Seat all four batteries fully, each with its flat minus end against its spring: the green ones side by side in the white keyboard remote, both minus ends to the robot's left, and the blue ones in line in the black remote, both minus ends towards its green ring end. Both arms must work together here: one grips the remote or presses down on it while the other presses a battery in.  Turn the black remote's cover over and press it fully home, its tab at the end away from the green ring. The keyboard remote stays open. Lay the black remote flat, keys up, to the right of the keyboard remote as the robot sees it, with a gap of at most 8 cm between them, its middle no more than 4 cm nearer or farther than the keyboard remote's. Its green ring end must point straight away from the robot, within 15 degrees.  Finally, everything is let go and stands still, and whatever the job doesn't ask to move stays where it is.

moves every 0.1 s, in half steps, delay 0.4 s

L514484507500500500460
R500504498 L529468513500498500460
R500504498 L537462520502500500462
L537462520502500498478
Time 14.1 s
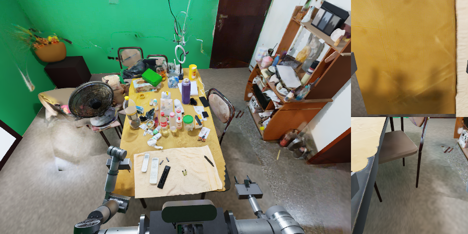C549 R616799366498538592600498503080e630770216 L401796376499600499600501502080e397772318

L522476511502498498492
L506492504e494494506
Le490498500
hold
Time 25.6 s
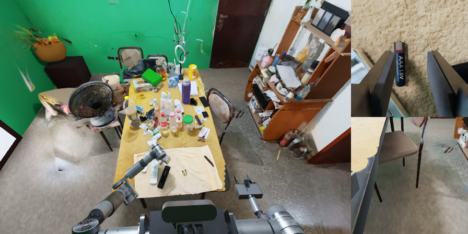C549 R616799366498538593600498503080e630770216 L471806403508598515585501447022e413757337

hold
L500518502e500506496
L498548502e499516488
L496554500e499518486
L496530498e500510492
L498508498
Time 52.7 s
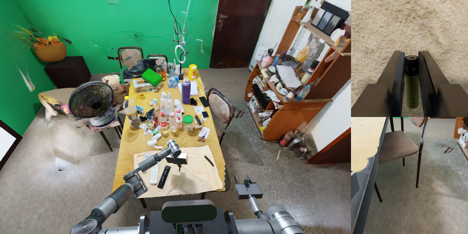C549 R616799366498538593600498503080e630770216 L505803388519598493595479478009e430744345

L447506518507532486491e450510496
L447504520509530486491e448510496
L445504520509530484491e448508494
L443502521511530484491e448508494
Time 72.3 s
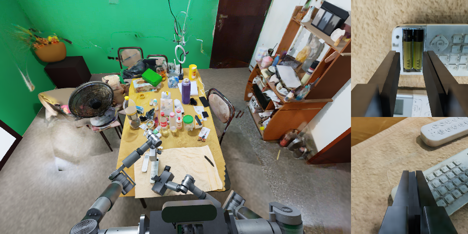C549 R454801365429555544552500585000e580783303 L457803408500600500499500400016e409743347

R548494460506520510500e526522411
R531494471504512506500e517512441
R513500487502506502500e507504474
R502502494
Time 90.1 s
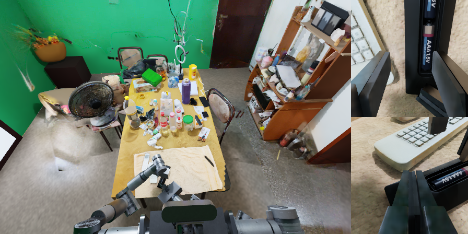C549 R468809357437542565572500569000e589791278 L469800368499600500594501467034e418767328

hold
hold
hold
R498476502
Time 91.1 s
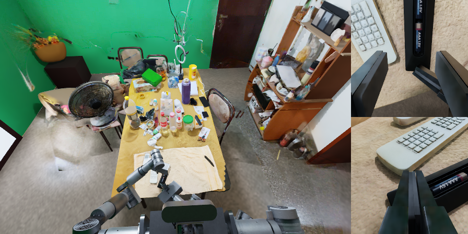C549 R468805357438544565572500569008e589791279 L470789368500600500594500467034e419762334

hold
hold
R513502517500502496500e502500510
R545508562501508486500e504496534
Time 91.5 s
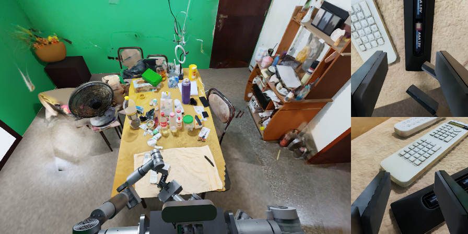C549 R468801357437543565572501569032e588791280 L470789368500600500594500467034e419762334

R583506612497514478500e507492564
R614496645495518472500e508486586
R629480654493518470500e510478599
R628464640491514474500e511472603
R615452617493512480500e512468593
R592452588493510484500e509470574
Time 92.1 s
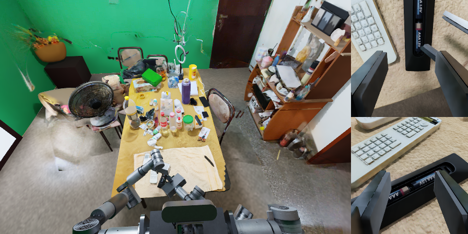C549 R481802372448552568576492564032e589789289 L470789368500600500594500467034e419762334

R554466550496504492500e504480546
R521482521e503492518
R506498504
hold
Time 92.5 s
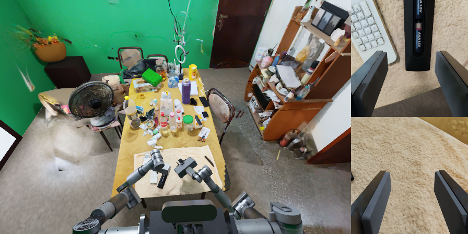C549 R506796398466565568579481558032e591784307 L470789368500600500594500467034e419762334

hold
hold
R516508511496502496500e498494510
R558530539485508483500e497482532
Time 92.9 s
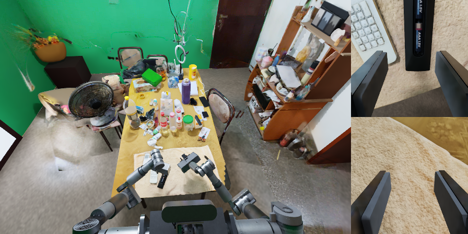C549 R511793403468567568580480557032e591782313 L470789368500600500594500467034e419762334

R609550565471516473500e497466558
R643552571459518470500e500452578
R658542555449516472500e502440588
R647520529443512477500e502430590
R618496499441508487500e502424586
R585478482446504496500e503428574
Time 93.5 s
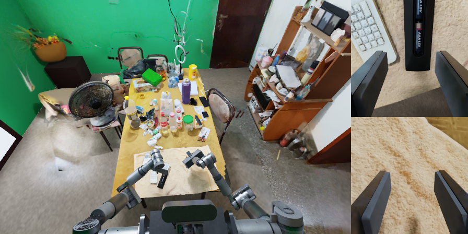C549 R527802411484581556580477555032e591777320 L470789368500600500594500467034e419762334

R553470478458500502500e503440556
R527476487476500503500e503462532
R510488498492502502500e501484514
R502496502
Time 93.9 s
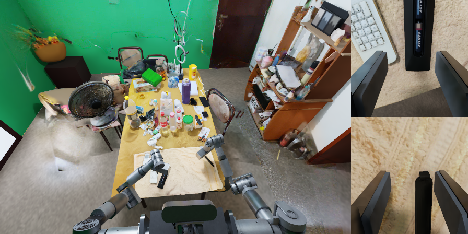C549 R556807413501599516581490558032e591764337 L470789368500600500594500467034e419762334

hold
hold
hold
R500524498e500508494
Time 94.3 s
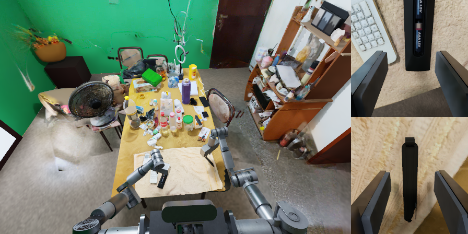C549 R561803411499600501581500559032e592757343 L470789368500600500594500467034e419762334

R500570498e501522480
R502580492e501526478
R502542490e501514488
R500512496
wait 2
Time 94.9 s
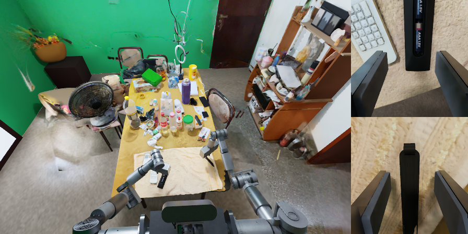C549 R561811411499600501581500558032e592759342 L470789368500600500594500467034e419762334

hold
R500500500500500498478
R500500500500500498478
R500500500500500500493
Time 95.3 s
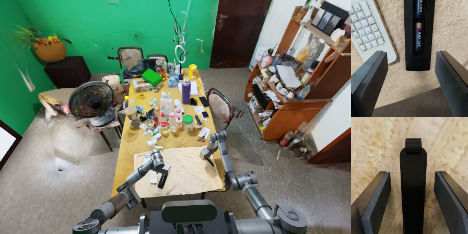C549 R561815410499600501581501558032e592761340 L470789368500600500594500467034e419762334

R500500500500500500494
R500500500500500500494
R500500498500500500494
R496470500500500502504
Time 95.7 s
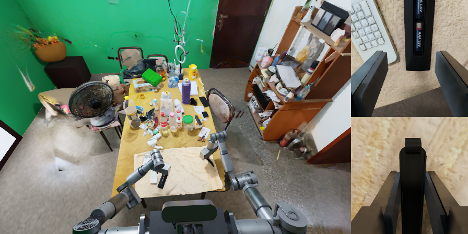C549 R562815411500600501581500558016e592760340 L470789368500600500594500467034e419762334

R492440502
R496432504
R498434504
R498434504
R498434504
R500462504
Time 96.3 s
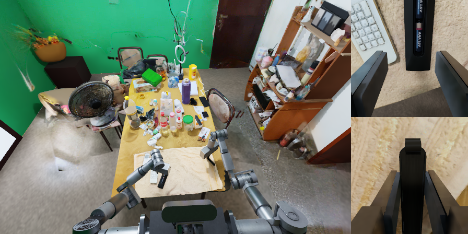C549 R562808410499600500581501558016e592759342 L470789368500600500594500467034e419762334

R500488502
hold
hold
L504504498498502498500e498500500
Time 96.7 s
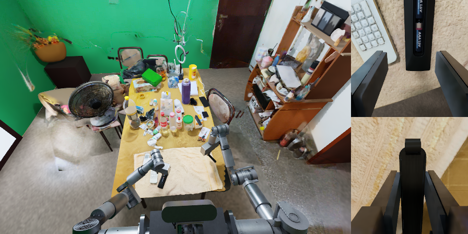C549 R561794411499600501581500559016e591754346 L470789368500600500594500467034e419762334

L516514491494506492500e492504496
L533524481487508481500e484510491
L547530472481508471500e477516487
L558528465478508463500e471520481
L566522457474508455500e465522476
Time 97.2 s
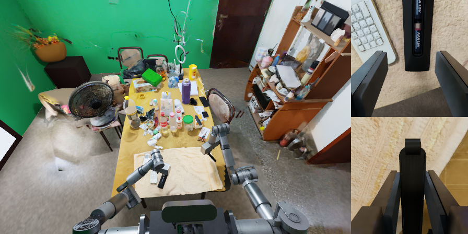C549 R561794410499600501581500559016e591753346 L472790367503600499594497465034e418762333

L574510455470504449500e461524474
L574492461470498445500e459524472
L571470473471492441500e457524468
L562452491471486439500e455522466
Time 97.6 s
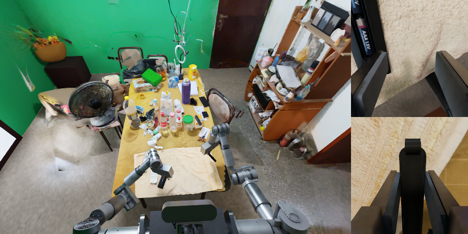C549 R561794410499600501581500559016e591753346 L486795359531593481585464461034e412766330

L549436512473478441500e455520466
L533428530474472445500e458520464
L516428547476470449500e459516466
L499434558480470455500e463514470
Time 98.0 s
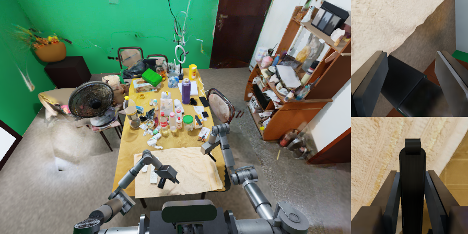C549 R561794410499600501581500559016e591753346 L502789353565568466563427474034e405770324

L487442563484470461500e469510473
L481454559485474469500e475508477
L480470547489480479500e483506485
L487484527492490490500e490502492
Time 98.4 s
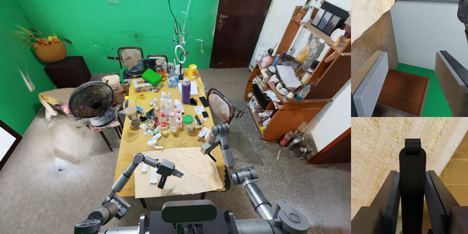C549 R561794410499600501581500559016e591753346 L509773361592527474528404500034e396774317

L494498508e496500498
L498500502
hold
hold
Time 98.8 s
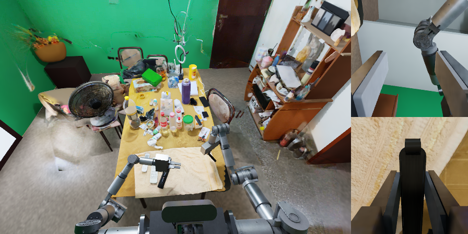C549 R561794410499600501581500559016e591753346 L506763372599505489507401512034e392775313

hold
R496504500500500502500e500502498
R484510497500500508500e502508494
R470516491499500514500e505516488
R457524486499502520500e507524482
R445528479499504526500e507532476
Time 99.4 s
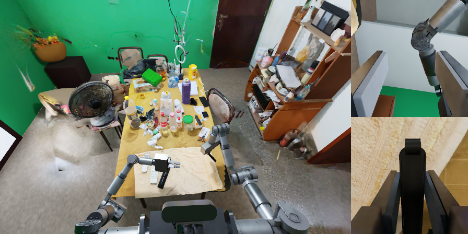C549 R561794410499600501581501559016e591754346 L505763372599505489506401513034e391775313

R435528473497504532500e509538468
R425526467496506538500e512542464
R420520460494508540500e512544458
R418512456490510544500e512546455
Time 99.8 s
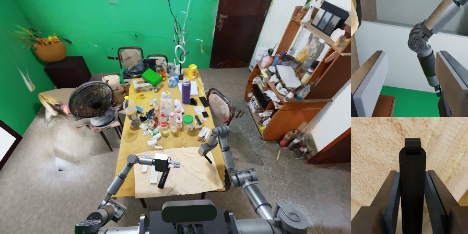C549 R552797408486599501581512558016e592757343 L505763372599505489506401513034e391775313

R418498452488514547500e514546451
R424486451486516549500e517548445
R430476451484516551500e515546443
R442464453480518551500e515542441
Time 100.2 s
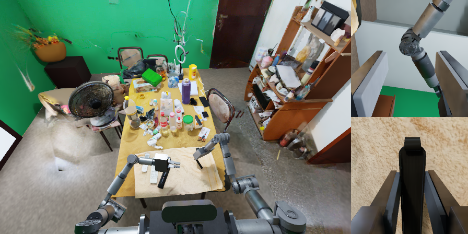C549 R535801401457590499576537553016e594766335 L505763372599505489506401513034e391775313

R452454456478518549500e515540441
R466446460476518549500e515536439
R480442465474518547500e515534439
R491440472472518545500e515530441
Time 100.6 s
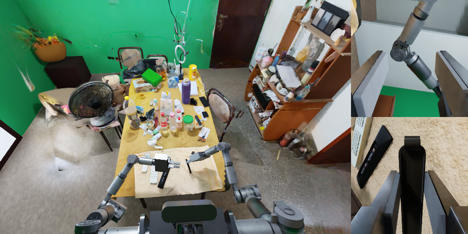C549 R516793390421562497557574535016e598776323 L505763372599505489506401513034e391775313

R501442478474516543500e513526443
R511446480476514539500e512522447
R517452487476512533500e510518452
R518460491479510527500e508514460
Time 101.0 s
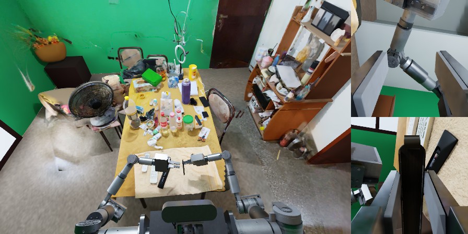C549 R510780384405533500532593515016e600783312 L505763372599505489506401513034e391775313

R518468493483508523500e508512466
R514478495487506517500e507508474
R508490498492504508500e505504484
R504498498e500502494
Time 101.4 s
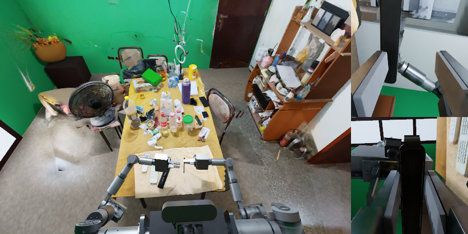C549 R513768381400505507505600495016e602787302 L505763372599505489506401513034e391775313

hold
hold
hold
hold
